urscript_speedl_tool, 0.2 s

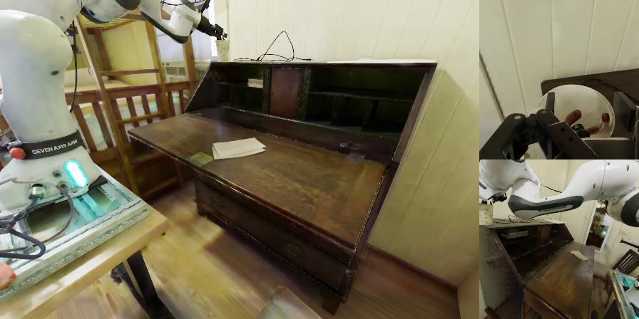R -98 -105 1335, 73 38 57, 62 0 -79, 63. Camera 282, -1 47 88, 100 2 0

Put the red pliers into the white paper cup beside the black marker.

speedl(in_tool([0.085, 0.000, -0.111, 0.00, 0.00, 0.02]), a=5)
rq_move(47)
